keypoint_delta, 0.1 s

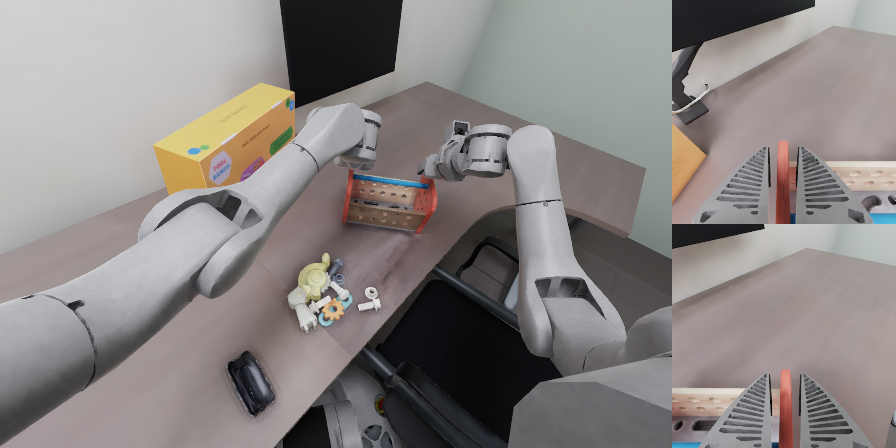R 323 477 669, 8 69 72, 99 0 -11, 38. L 94 479 693, 8 68 73, 99 0 -11, 36. Base. Head -12 48. Camera 625, 7 74 67, 100 -9 0

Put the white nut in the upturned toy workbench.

R497498497493495504502496504 L502492498506493505498494507 B500500500 E500500
